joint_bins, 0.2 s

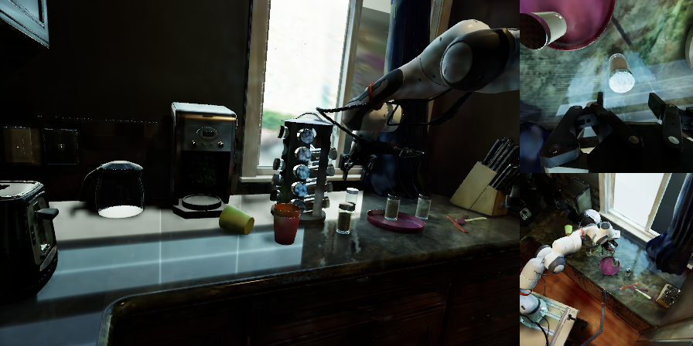R joints -22 50 -9 -67 8 133 -3, 734 -381 133, 22 -13 -97, 47 88 -1, 68. Camera 80 583 349, 77 -60 -19, -60 -80 7

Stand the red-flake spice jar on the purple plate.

128 133 129 128 129 134 128 197
